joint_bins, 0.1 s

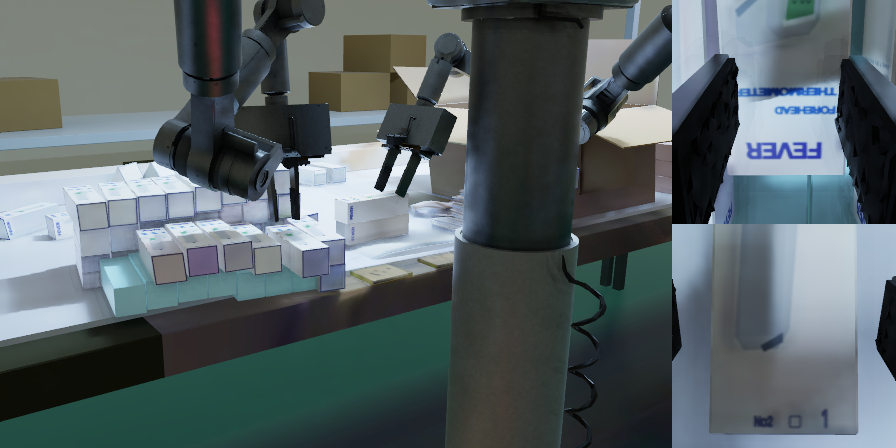R joints 141 -75 -113 -73 58 105 -62, 488 -182 100, -1 47 -88, 100 1 0, 59. L joints -116 -101 146 -104 -29 130 116, 361 143 114, -15 2 -99, 16 99 0, 29. Camera -590 691 370, 80 -55 -24, -56 -83 0

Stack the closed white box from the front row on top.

132 128 130 124 130 135 133 161 125 124 120 134 118 136 127 132
